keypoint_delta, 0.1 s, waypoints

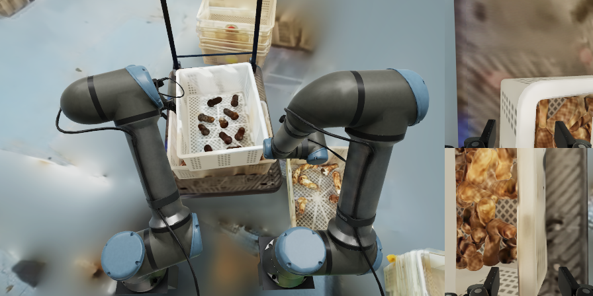R 215 1027 611, -36 92 13, 93 36 7, 62. L -267 1029 818, 39 92 3, 92 -39 7, 62. Camera 1366, -1 85 52, 100 1 0

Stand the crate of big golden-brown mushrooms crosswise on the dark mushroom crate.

R507480501493497497509502500 L494480498505498502491503500
